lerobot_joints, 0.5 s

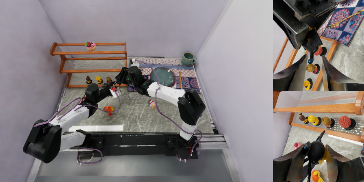R joints 46 106 76 9 8 43, 378 96 207, 74 58 -35, 29 -74 -61, 42. L joints -22 70 27 31 24 50, 334 128 185, 69 -70 -17, -58 -40 -71, 32. Camera -122 8 859, 52 -2 -86, -2 -100 2
{"right_j1.pos": 46.3, "right_j2.pos": 105.6, "right_j3.pos": 76.3, "right_j4.pos": 8.7, "right_j5.pos": 8.4, "right_j6.pos": 43.2, "right_grip.pos": 47, "left_j1.pos": -21.8, "left_j2.pos": 69.6, "left_j3.pos": 27.1, "left_j4.pos": 31.0, "left_j5.pos": 23.6, "left_j6.pos": 50.5, "left_grip.pos": 37}

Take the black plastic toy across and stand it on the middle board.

{"right_j1.pos": 46.9, "right_j2.pos": 106.2, "right_j3.pos": 77.7, "right_j4.pos": 8.3, "right_j5.pos": 10.5, "right_j6.pos": 42.8, "right_grip.pos": 0, "left_j1.pos": -19.5, "left_j2.pos": 51.2, "left_j3.pos": 23.8, "left_j4.pos": 15.6, "left_j5.pos": 25.7, "left_j6.pos": 50.9, "left_grip.pos": 37}
